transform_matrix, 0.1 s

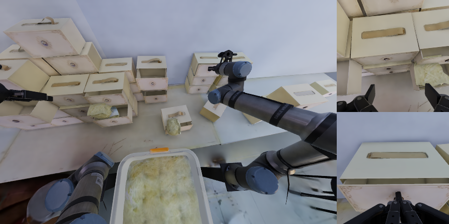R 736 -374 324, 82 3 -57, 3 -100 -1, 0. L 366 541 435, 47 2 -88, 1 -100 -2, 88. Camera 89 17 785, 49 -6 -87, -5 -100 4
right matrix: 0.572 0.035 0.820 0.736 0.014 -0.999 0.032 -0.374 0.820 -0.007 -0.572 0.324; gripper: 0.000
left matrix: 0.881 0.005 0.473 0.366 -0.005 -1.000 0.022 0.541 0.473 -0.022 -0.881 0.435; gripper: 0.088

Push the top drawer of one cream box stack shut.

right matrix: 0.572 0.032 0.819 0.751 0.014 -0.999 0.029 -0.375 0.820 -0.005 -0.572 0.324
